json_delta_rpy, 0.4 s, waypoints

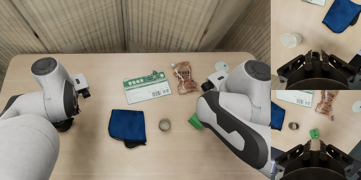R 428 -332 175, 0 0 -100, 41 -91 0, 32. L 496 226 142, -1 4 -100, -92 -39 -1, 35. Camera 213 -20 903, 41 -2 -91, -6 -100 -1

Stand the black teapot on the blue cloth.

{"right": {"position": {"x": -0.2, "y": 0.1, "z": 0.1}}, "left": {"position": {"x": 41.0, "y": 106.7, "z": 2.2}, "rotation": {"roll": -2.1, "pitch": -0.6, "yaw": -22.9}, "grip": 0.42}}
